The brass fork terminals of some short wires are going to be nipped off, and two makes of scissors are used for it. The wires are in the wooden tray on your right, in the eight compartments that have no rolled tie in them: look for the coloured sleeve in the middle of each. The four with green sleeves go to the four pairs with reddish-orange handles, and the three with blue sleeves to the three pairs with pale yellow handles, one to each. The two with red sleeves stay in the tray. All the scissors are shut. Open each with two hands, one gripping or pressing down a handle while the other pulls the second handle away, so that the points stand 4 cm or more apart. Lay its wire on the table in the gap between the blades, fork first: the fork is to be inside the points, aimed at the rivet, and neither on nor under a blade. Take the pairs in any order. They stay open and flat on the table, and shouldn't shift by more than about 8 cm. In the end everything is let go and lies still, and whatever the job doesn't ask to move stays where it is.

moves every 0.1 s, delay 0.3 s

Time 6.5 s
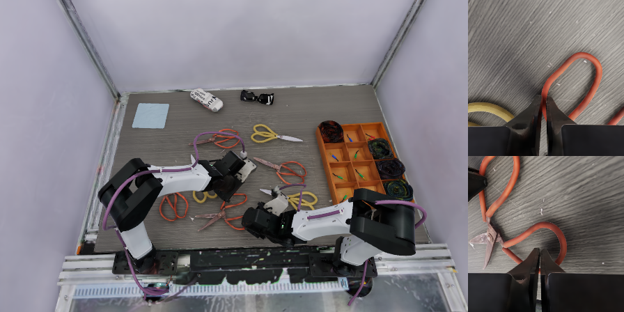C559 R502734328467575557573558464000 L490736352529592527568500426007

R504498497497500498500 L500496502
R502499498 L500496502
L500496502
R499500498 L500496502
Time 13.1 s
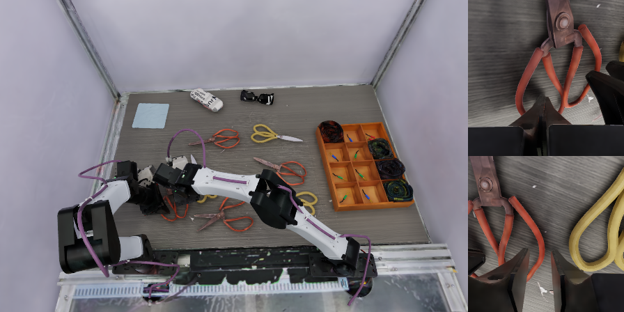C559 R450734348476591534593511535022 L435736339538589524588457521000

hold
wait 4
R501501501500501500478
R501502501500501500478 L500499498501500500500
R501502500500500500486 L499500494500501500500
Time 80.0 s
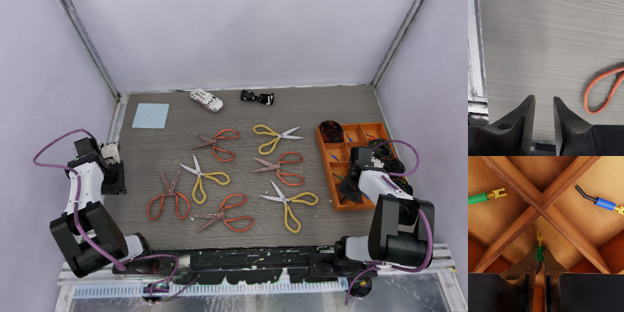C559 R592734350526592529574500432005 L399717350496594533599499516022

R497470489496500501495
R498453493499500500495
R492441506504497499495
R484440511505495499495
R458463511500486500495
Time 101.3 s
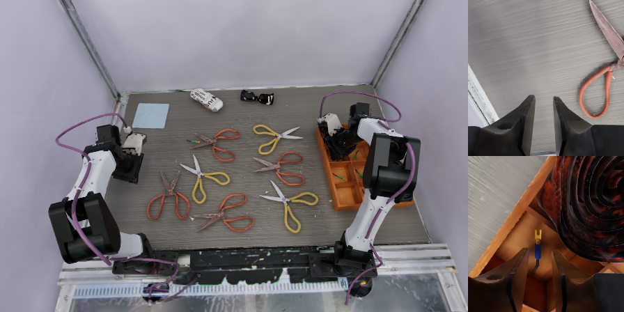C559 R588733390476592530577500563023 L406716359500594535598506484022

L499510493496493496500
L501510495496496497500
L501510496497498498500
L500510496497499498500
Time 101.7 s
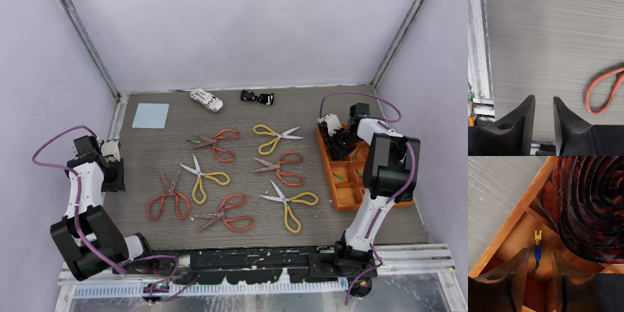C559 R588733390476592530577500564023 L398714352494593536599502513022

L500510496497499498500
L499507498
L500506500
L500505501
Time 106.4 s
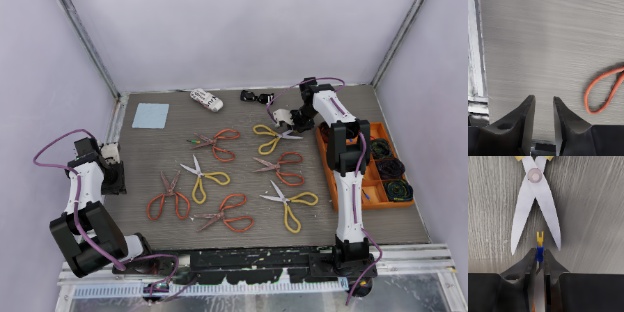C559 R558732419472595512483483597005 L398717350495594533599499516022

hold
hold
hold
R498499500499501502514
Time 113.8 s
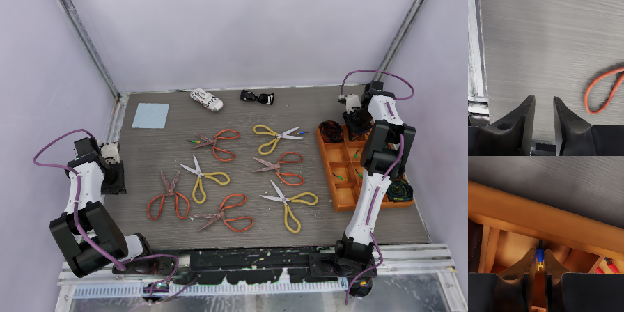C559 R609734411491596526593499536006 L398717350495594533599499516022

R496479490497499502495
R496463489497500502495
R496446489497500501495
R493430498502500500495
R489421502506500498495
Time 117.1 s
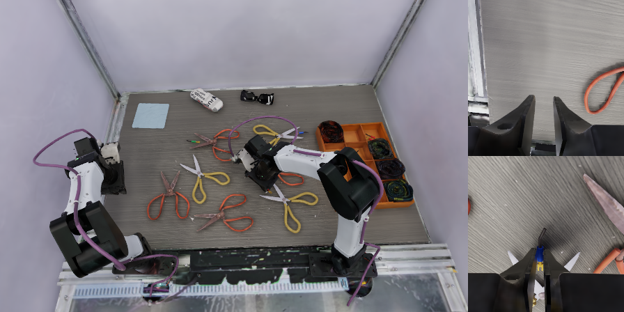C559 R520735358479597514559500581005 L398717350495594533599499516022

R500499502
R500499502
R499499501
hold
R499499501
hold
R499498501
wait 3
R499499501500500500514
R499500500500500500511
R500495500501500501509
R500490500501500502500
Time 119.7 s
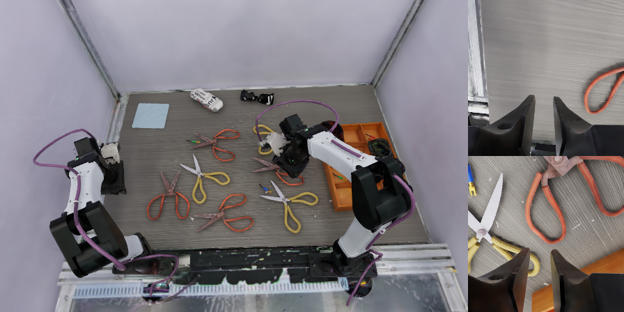C559 R547720366484597518556494582021 L398717350495594533599499516022

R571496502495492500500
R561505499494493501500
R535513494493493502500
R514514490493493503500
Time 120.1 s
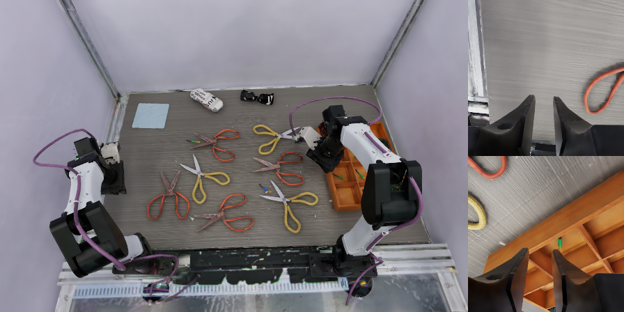C559 R576716369489598515556493583023 L398717350495594533599499516022

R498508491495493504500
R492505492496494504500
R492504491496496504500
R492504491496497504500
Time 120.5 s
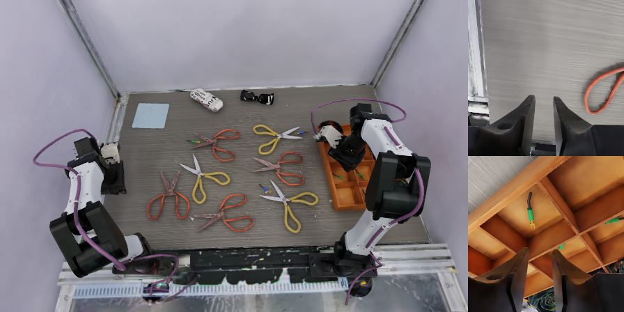C559 R591719370491599512555495583023 L398717350495594533599499516022

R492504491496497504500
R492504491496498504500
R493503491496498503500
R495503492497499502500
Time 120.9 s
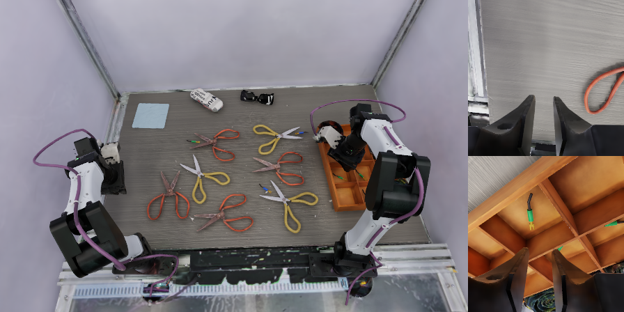C559 R591719370490599511553496585023 L398717350495594533599499516022

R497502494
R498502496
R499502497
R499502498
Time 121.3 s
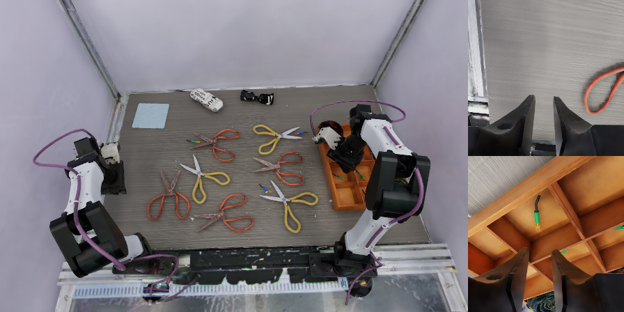C559 R590719369487599509552499586023 L398717350495594533599499516022

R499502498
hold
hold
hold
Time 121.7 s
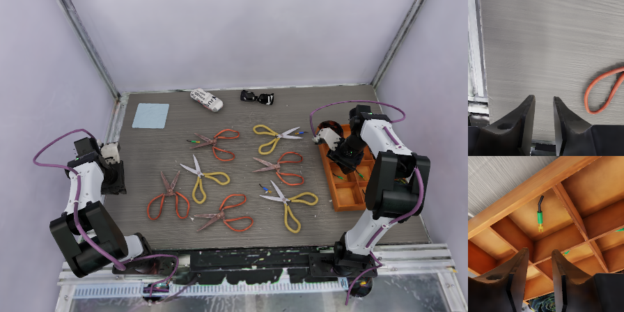C559 R589720368487599508552500586023 L398717350495594533599499516022

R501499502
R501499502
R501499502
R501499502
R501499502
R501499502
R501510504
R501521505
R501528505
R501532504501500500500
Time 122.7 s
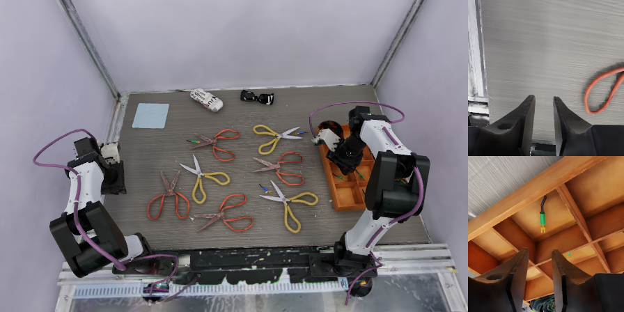C559 R589720368487599507551501586023 L398717350495594533599499516022

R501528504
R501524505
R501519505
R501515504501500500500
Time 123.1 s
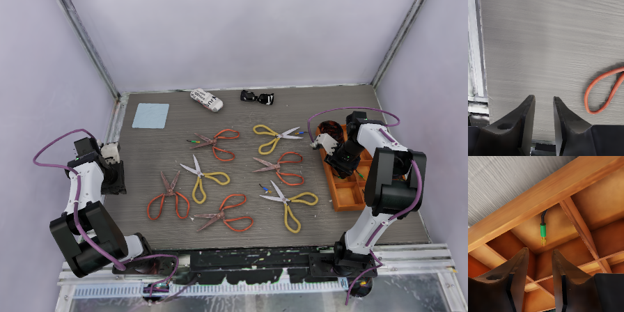C559 R589728367486599506551502586023 L398717350495594533599499516022

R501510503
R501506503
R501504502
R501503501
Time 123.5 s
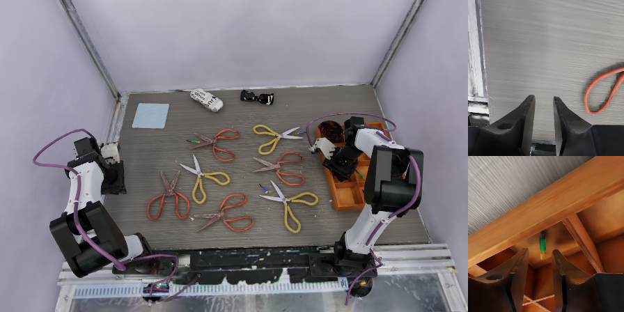C559 R589733368487599508551500586023 L398717350495594533599499516022

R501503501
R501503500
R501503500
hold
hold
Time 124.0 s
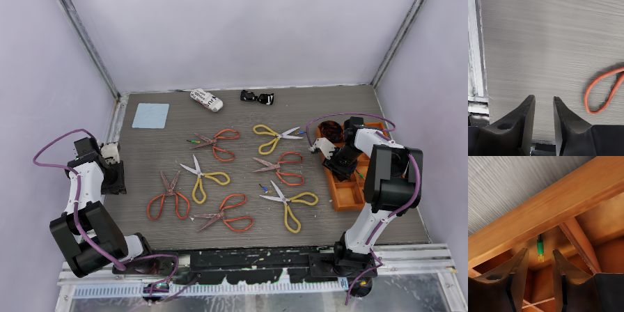C559 R589733368487599508551500586023 L398717350495594533599499516022

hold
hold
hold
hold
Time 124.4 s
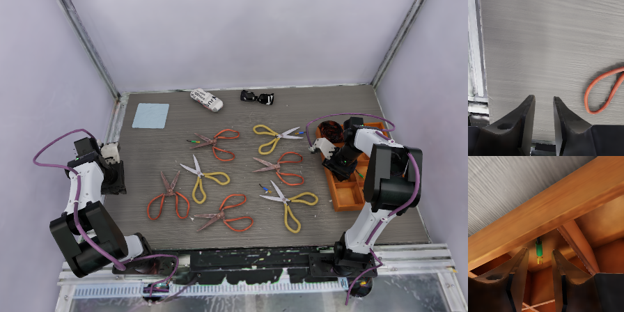C559 R589734368487599508551500586023 L398717350495594533599499516022

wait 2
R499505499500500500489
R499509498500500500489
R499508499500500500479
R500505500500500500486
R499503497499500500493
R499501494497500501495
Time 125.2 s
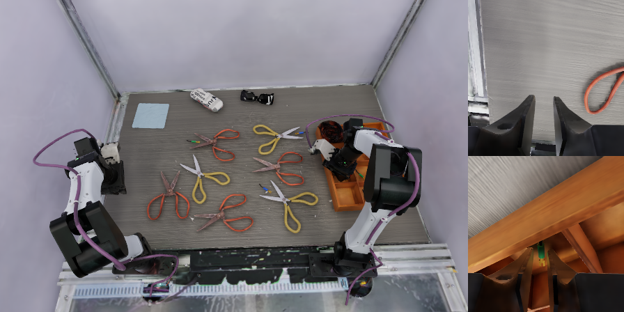C559 R589735368487599508551500586010 L398717350495594533599499516022

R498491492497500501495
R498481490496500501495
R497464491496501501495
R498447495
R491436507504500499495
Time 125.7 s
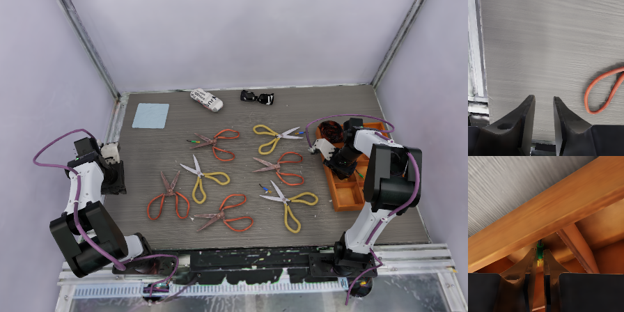C559 R589735368487599508551499586005 L398717350495594533599499516022

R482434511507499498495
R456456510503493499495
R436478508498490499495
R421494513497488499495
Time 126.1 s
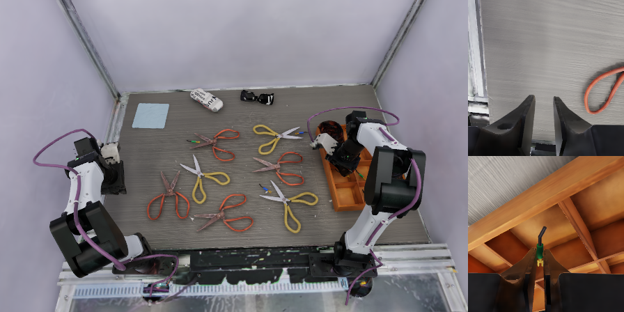C559 R588724369487599507550501586005 L398717350495594533599499516022

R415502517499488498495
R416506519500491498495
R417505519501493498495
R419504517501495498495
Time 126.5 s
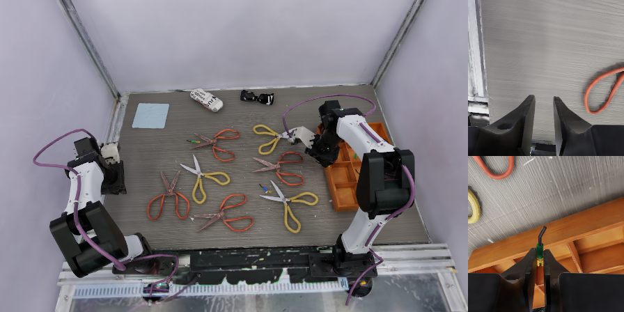C559 R567718373485599505534500594005 L398717350495594533599499516022

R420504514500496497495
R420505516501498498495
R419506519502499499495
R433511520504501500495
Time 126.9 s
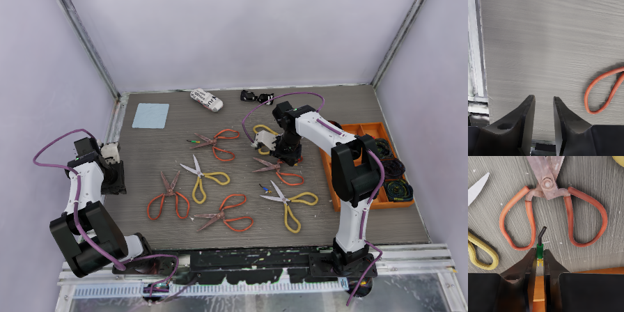C559 R539723377486599500518502598005 L398717350495594533599499516022

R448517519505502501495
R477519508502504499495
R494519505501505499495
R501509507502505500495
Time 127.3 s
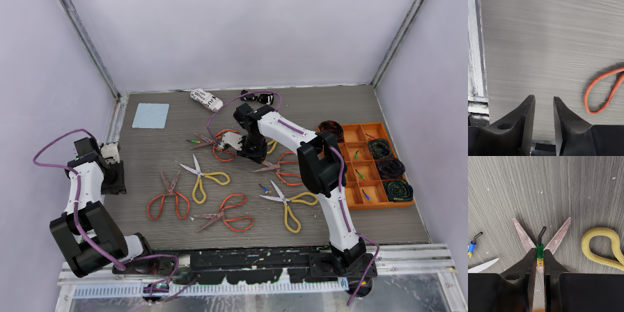C559 R513729382485599501510501599005 L398717350495594533599499516022

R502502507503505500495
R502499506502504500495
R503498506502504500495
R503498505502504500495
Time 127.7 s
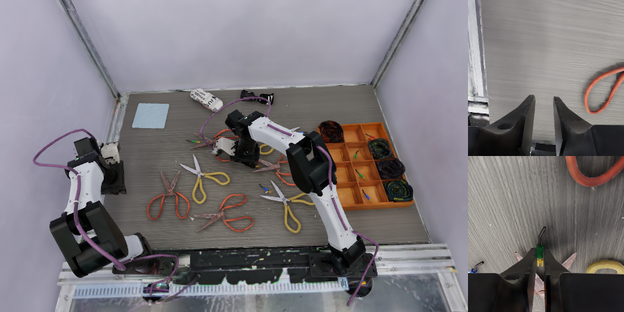C559 R509735381486599499510502600006 L398717350495594533599499516022

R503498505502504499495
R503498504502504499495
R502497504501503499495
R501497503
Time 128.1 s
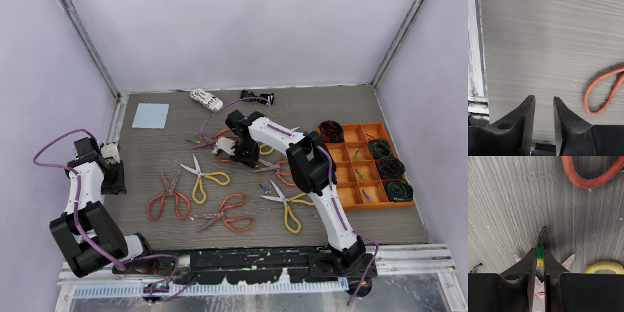C559 R509735382486599500511501599006 L398717350495594533599499516022

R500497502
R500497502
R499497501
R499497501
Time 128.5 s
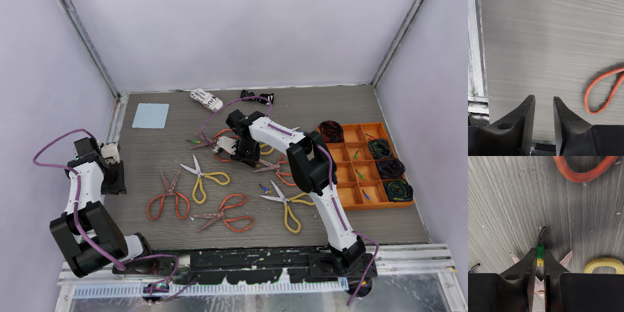C559 R510735383487599501514501599006 L398717350495594533599499516022

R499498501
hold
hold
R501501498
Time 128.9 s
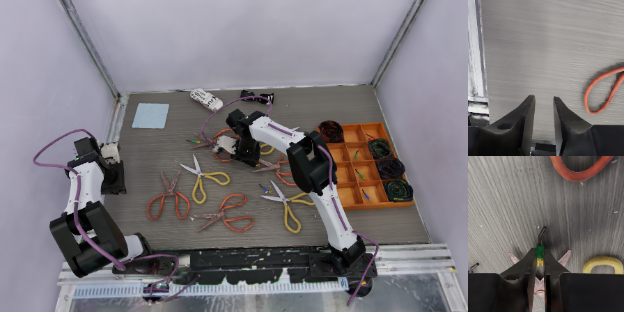C559 R510735383487599502514500599006 L398717350495594533599499516022

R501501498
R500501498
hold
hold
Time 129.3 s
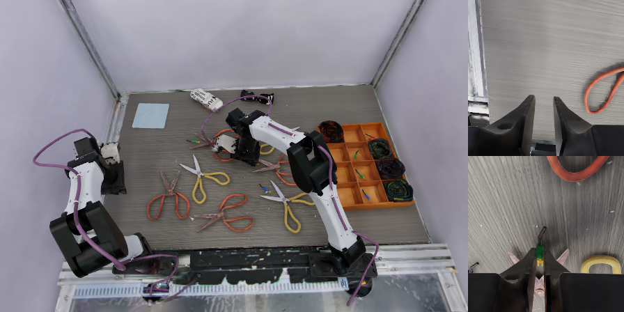C559 R510734383487599502514500599006 L398717350495594533599499516022

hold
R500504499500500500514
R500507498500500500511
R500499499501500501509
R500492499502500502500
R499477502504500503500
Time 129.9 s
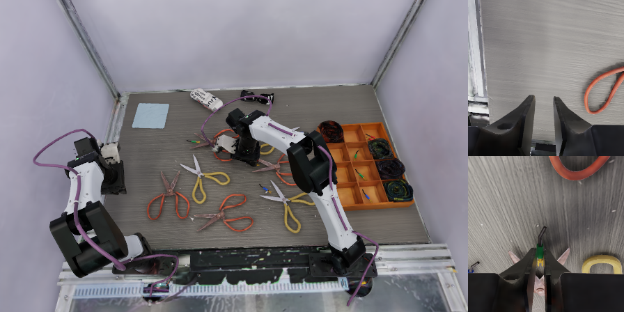C559 R510734383487599502514500599011 L398717350495594533599499516022

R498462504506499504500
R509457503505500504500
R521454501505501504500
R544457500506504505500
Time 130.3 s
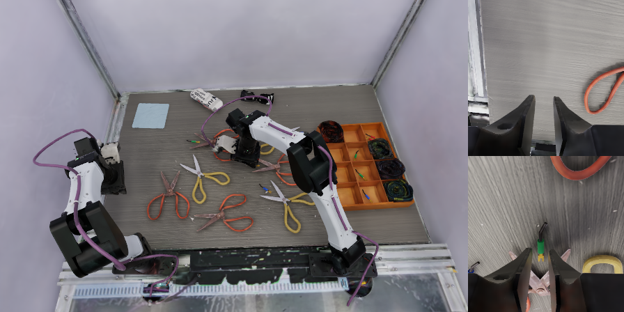C559 R510734383487599502514500599016 L398717350495594533599499516022

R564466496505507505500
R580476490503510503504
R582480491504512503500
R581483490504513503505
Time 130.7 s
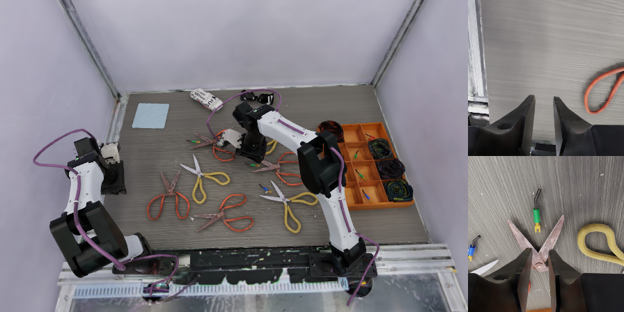C559 R518726382486599504518499598016 L398717350495594533599499516022

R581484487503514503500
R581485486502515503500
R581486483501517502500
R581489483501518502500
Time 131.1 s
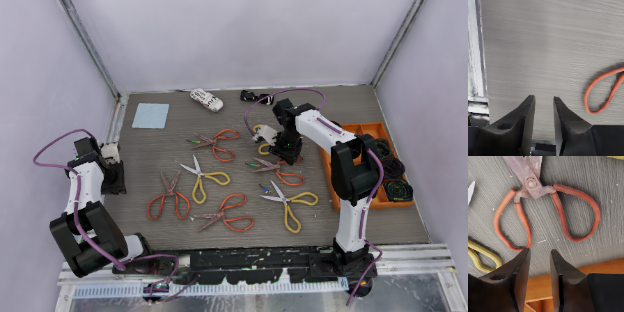C559 R547721378488599505536500593020 L398717350495594533599499516022

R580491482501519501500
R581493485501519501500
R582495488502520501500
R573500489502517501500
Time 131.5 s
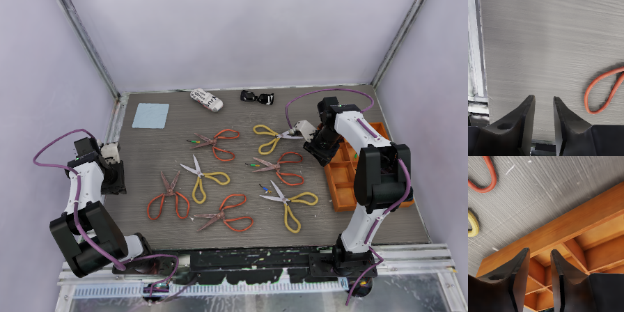C559 R575718375489599508557500582021 L398717350495594533599499516022

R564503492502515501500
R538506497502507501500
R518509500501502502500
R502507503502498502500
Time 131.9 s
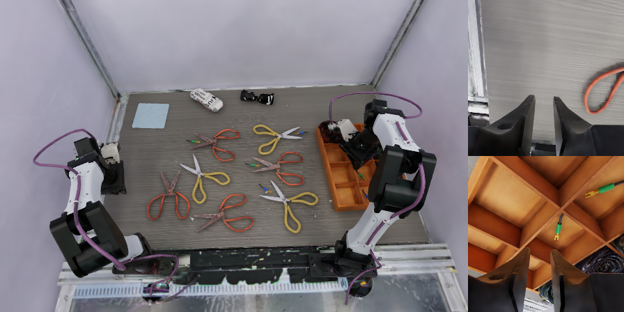C559 R602718370492599511577499564021 L398717350495594533599499516022

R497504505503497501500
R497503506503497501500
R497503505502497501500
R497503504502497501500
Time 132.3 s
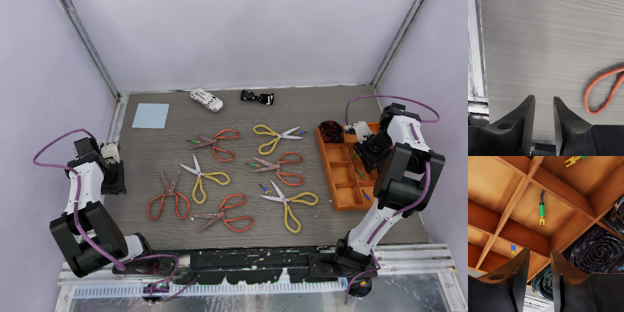C559 R610719368492599510581501558021 L398717350495594533599499516022

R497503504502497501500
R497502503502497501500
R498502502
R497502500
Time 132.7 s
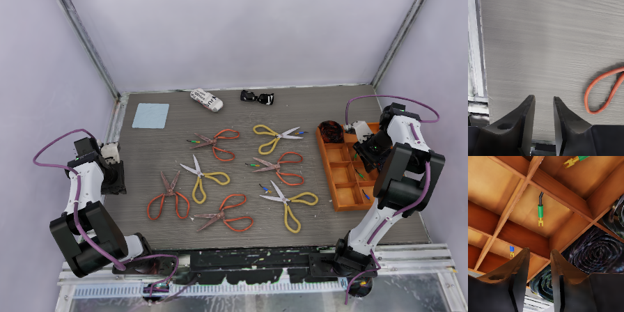C559 R610719369492599511581500559021 L398717350495594533599499516022

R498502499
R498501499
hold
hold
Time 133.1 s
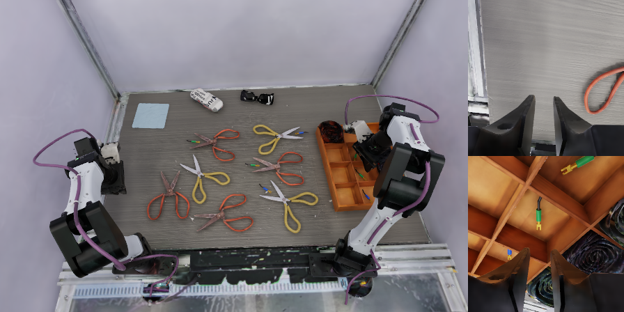C559 R610720370491599513580500560021 L398717350495594533599499516022

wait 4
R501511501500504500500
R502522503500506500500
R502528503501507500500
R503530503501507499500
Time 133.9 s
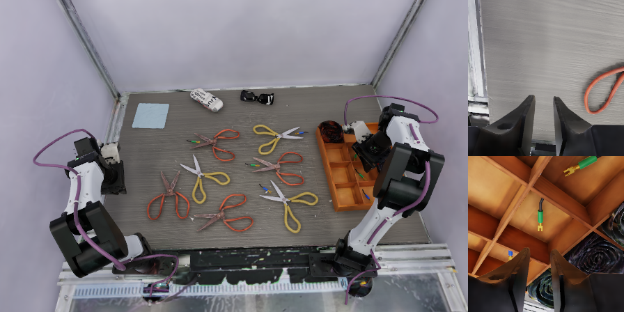C559 R609720370491599512580500561021 L398717350495594533599499516022

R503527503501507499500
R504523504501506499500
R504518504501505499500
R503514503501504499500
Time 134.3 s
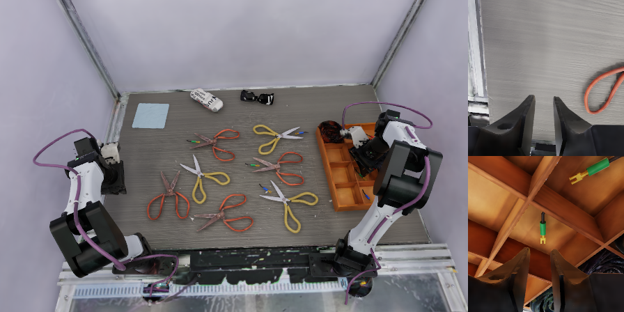C559 R609728369490599512581501558021 L398717350495594533599499516022

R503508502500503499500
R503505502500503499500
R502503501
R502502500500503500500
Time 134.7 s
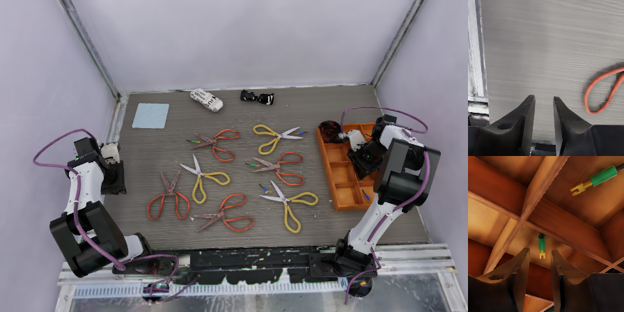C559 R609733369491599513582500557021 L398717350495594533599499516022

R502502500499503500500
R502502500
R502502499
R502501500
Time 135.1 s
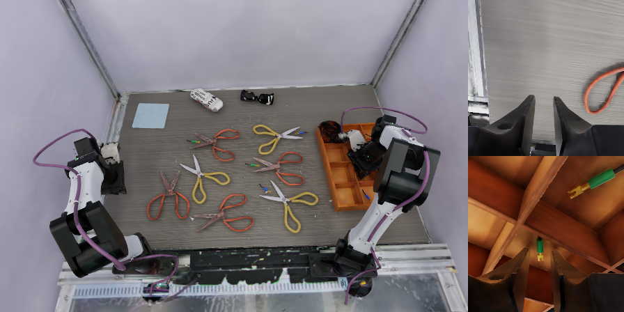C559 R609733370491599513582500557021 L398717350495594533599499516022

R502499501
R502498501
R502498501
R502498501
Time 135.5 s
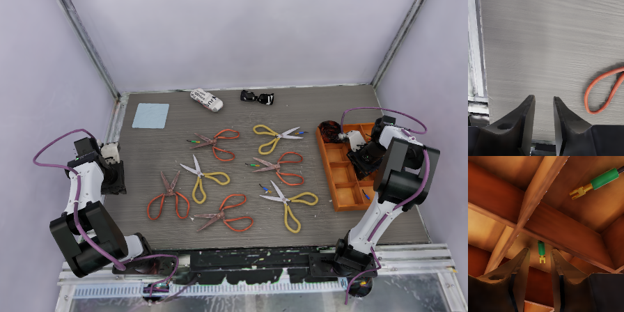C559 R609734369491599512583501555021 L398717350495594533599499516022

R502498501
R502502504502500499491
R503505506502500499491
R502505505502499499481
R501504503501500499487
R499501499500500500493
